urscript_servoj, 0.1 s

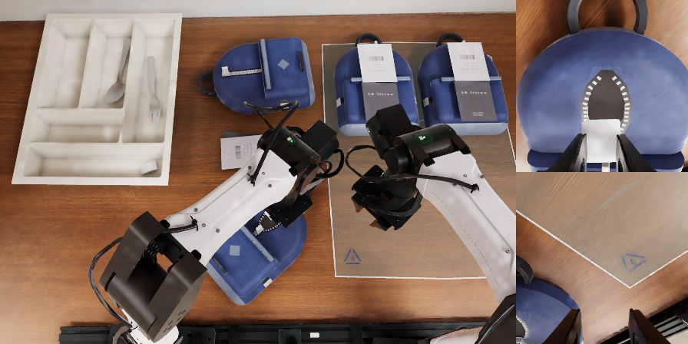R joints 20 95 73 -73 -10 63, 247 -126 128, -15 14 -98, -70 -72 0, 31. L joints -40 106 82 -70 -2 5, 257 45 104, -5 7 -100, -71 -71 -2, 19. Camera 59 55 896, 32 3 -95, 5 -100 -2
servoj([0.3499, 1.6562, 1.2711, -1.2698, -0.1754, 1.1081]) # right
rq_move(170) # right
servoj([-0.7048, 1.8503, 1.4381, -1.2174, -0.0395, 0.0895]) # left
rq_move(203) # left

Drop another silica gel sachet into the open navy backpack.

rq_move(168) # right
servoj([-0.7096, 1.8552, 1.4312, -1.1830, -0.0244, 0.0663]) # left
rq_move(224) # left
